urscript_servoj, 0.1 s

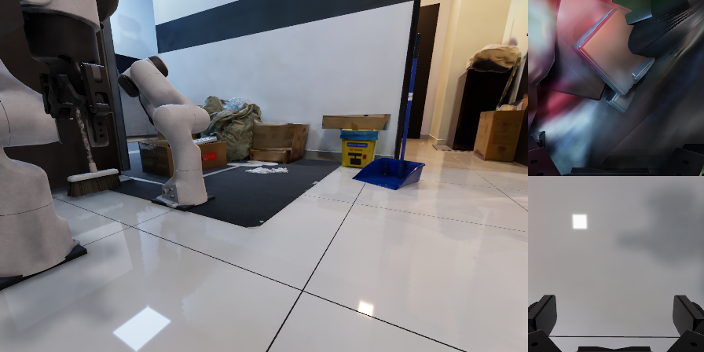R joints 1 -41 1 -153 0 112 46, 330 -242 315, 0 0 -100, -100 0 0, 85. L joints 7 -45 127 -103 43 125 -78, -505 651 101, 1 0 -100, 52 85 1, 72. Camera 740 -413 347, -48 84 -24, 87 50 0
servoj([0.0175, -0.7151, 0.0097, -2.6712, 0.0085, 1.9579, 0.7991]) # right
rq_move(0) # right
servoj([0.1299, -0.7933, 2.2231, -1.7928, 0.7592, 2.1849, -1.3546]) # left
rq_move(40) # left

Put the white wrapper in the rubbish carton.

servoj([0.1348, -0.7897, 2.2189, -1.7938, 0.7561, 2.1816, -1.3515]) # left
rq_move(12) # left
